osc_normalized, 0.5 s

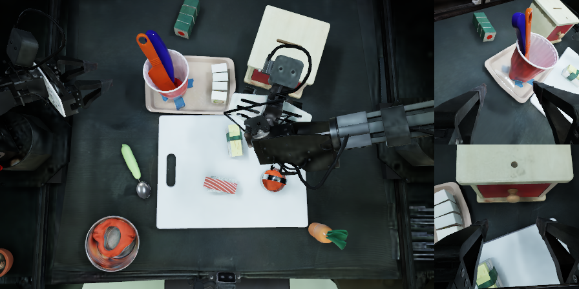R 85 -101 107, 61 -21 -77, -31 -95 1, 60. L 131 259 135, 47 -76 -44, -69 -63 35, 60. Camera -99 17 713, 14 0 -99, -1 -100 0

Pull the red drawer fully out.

[0.045, -0.027, -0.051, 0.000, 0.000, 0.000, -0.53, 0.000, 0.000, 0.000, 0.000, 0.000, 0.000, -1.00]
